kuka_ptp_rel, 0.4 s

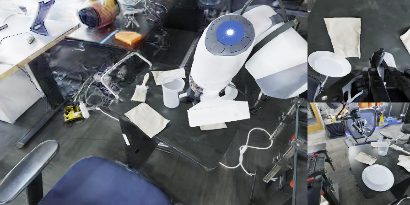R joints 39 23 -17 -128 -39 142 112, 514 125 166, 16 -45 -88, 84 53 -12, 12. Camera 427 585 599, 34 -63 -70, -88 -47 0

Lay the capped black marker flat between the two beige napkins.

PTP_REL {A1 5.38, A2 11.14, A3 -2.79, A4 5.03, A5 -4.52, A6 1.63, A7 14.57}
GRIP(0.0)
